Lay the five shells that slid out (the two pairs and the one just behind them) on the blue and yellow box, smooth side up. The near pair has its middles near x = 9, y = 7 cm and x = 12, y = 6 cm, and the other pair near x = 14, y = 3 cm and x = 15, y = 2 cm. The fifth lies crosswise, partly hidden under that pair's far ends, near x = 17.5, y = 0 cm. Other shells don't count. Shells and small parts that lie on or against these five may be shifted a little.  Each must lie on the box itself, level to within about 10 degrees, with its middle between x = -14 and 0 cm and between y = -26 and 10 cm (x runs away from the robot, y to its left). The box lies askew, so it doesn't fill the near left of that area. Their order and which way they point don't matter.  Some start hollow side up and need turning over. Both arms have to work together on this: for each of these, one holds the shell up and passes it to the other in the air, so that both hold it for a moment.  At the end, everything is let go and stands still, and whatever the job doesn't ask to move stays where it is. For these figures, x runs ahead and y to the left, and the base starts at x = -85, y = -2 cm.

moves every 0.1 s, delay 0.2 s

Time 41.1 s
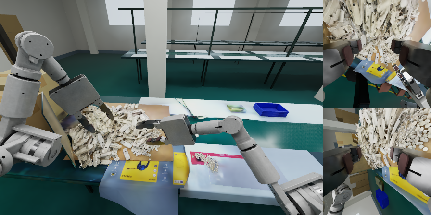C534 R477637384419547535542588481101e613633296 L418625392520596521577471556102e382587323 E500534

R507501503500499500500e498502497
R506500502
R506501502
R506501502
R505501502
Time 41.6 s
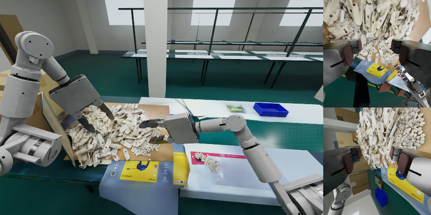C534 R481636385418547534543589482101e614633295 L418625392520596521577471556102e382587323 E500534

R504501502
R504501501500499500500
R504500501
R504500502
R503500501
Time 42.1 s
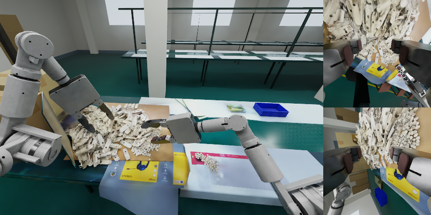C534 R483637386418547534543588482101e615633295 L418625392520596521577471556102e382587323 E500534

R502500501
R502500501
R502500501
R502500501
R503500501
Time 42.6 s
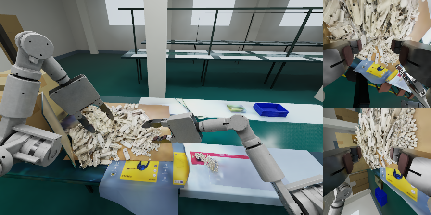C534 R484637387418547534543588482101e616633295 L418625392520596521577471556102e382587323 E500534

R503501501500499500500e496502498
R502501501e495502498
R501499500
R502500501
R502500501
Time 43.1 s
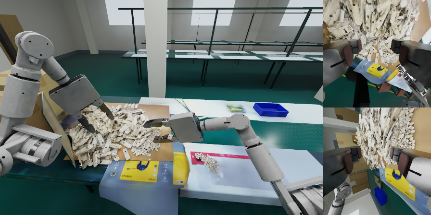C534 R486637387418547533543588482101e615634295 L418625392520596521577471556102e382587323 E500534

R502500501
hold
hold
hold
hold
